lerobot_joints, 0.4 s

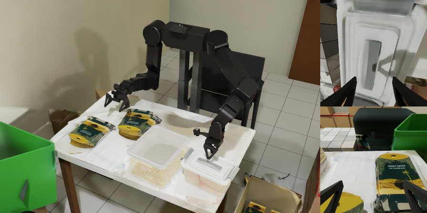R joints 1 6 -2 -113 -5 -1 44, 445 -237 169, 93 -1 -37, -1 -100 1, 99. L joints 68 -42 -55 50 1 -81 -23, 554 399 174, 21 -6 -98, -98 -4 -21, 59. Camera 1718 748 1263, -73 -39 -56, -47 88 0
{"right_j1.pos": 1.0, "right_j2.pos": 5.8, "right_j3.pos": -2.1, "right_j4.pos": -113.0, "right_j5.pos": -5.3, "right_j6.pos": -0.5, "right_j7.pos": 43.5, "right_grip.pos": 99, "left_j1.pos": 67.8, "left_j2.pos": -42.1, "left_j3.pos": -54.7, "left_j4.pos": 49.7, "left_j5.pos": 1.4, "left_j6.pos": -81.0, "left_j7.pos": -23.0, "left_grip.pos": 59}

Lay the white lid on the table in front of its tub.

{"right_j1.pos": 0.8, "right_j2.pos": 5.5, "right_j3.pos": -1.9, "right_j4.pos": -112.9, "right_j5.pos": -5.0, "right_j6.pos": -0.6, "right_j7.pos": 43.6, "right_grip.pos": 99, "left_j1.pos": 75.2, "left_j2.pos": -37.7, "left_j3.pos": -68.1, "left_j4.pos": 43.5, "left_j5.pos": -8.2, "left_j6.pos": -81.1, "left_j7.pos": -9.5, "left_grip.pos": 60}
